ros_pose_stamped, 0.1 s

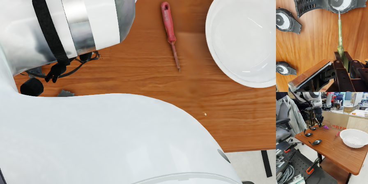R 620 105 62, -15 -23 -96, 98 7 -18, 12. Camera 445 198 719, 11 -27 -96, -3 -96 27
pose: {position: {x: 0.6196, y: 0.1055, z: 0.0623}, orientation: {x: 0.667, y: 0.731, z: -0.139, w: 0.021}}
gripper: {position: 0.0121}

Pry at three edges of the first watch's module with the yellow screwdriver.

pose: {position: {x: 0.6204, y: 0.0929, z: 0.0821}, orientation: {x: 0.670, y: 0.732, z: -0.126, w: 0.014}}
gripper: {position: 0.0000}
